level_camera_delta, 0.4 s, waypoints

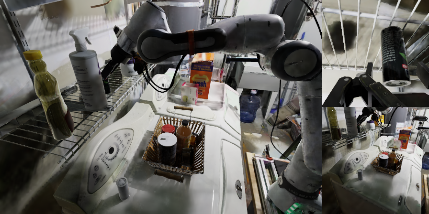R -239 272 649, -65 76 8, -11 1 -99, 65. Camera 650, 0 54 84, 100 0 0

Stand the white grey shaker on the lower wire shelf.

R535468493499501500501
